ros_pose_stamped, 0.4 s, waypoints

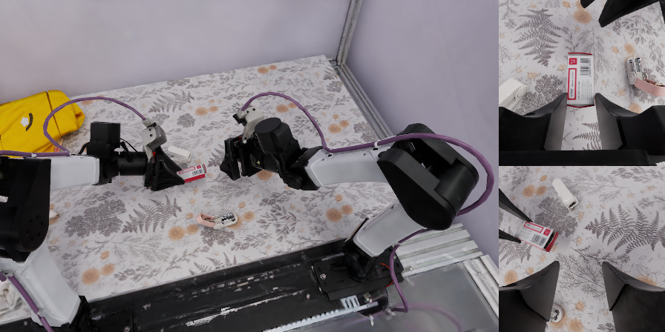R 313 -82 101, 72 52 -45, 45 -85 -26, 58. L 323 57 82, 2 -94 -35, -99 -7 14, 37. Camera -194 5 795, 56 -15 -81, -25 -97 0
right_pose: {position: {x: 0.3127, y: -0.0817, z: 0.1015}, orientation: {x: -0.841, y: -0.140, z: -0.468, w: 0.232}}
right_gripper: {position: 0.0578}
left_pose: {position: {x: 0.3225, y: 0.0566, z: 0.0820}, orientation: {x: 0.628, y: -0.529, z: 0.376, w: 0.429}}
left_gripper: {position: 0.0366}

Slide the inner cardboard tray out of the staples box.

right_pose: {position: {x: 0.3148, y: -0.0818, z: 0.0815}, orientation: {x: -0.822, y: -0.321, z: -0.416, w: 0.218}}
right_gripper: {position: 0.0585}
left_pose: {position: {x: 0.3162, y: 0.0612, z: 0.0357}, orientation: {x: 0.595, y: -0.573, z: 0.400, w: 0.398}}
left_gripper: {position: 0.0338}
